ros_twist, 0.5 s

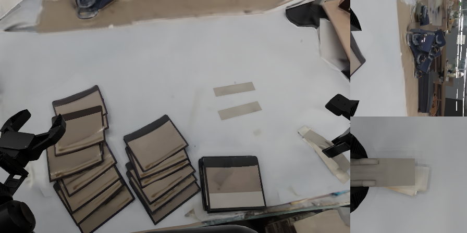R 297 -554 40, 0 -1 -100, 51 -86 0, 41. L 474 322 207, 93 -28 -25, -28 -96 2, 94. Camera 149 4 720, 45 -6 -89, -14 -99 0

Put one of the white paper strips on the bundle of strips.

right_twist: {linear: {x: 0.001, y: 0.000, z: -0.035}, angular: {x: 0.00, y: 0.00, z: 0.00}}
right_gripper: {position: 0.034}
left_twist: {linear: {x: 0.000, y: 0.000, z: 0.000}, angular: {x: 0.00, y: 0.00, z: 0.00}}
left_gripper: {position: 0.094}
